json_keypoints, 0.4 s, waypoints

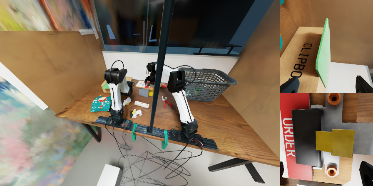R 416 56 155, 24 12 -96, -12 -98 -16, 96. L 315 406 135, 30 95 -12, 4 12 99, 70. Camera -296 9 621, 76 17 -63, 22 -98 0
{"right": {"points": [386.9, 41.2, 270.5, 422.8, 112.9, 164.1, 409.1, -0.8, 146.0]}, "left": {"points": [279.5, 292.4, 149.7, 317.0, 411.2, 179.6, 313.1, 400.8, 90.2]}}

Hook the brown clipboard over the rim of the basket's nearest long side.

{"right": {"points": [382.4, 39.5, 277.1, 420.6, 111.8, 171.9, 406.2, -1.6, 152.6]}, "left": {"points": [279.1, 292.6, 149.8, 317.2, 411.3, 179.5, 313.4, 400.6, 89.9]}}
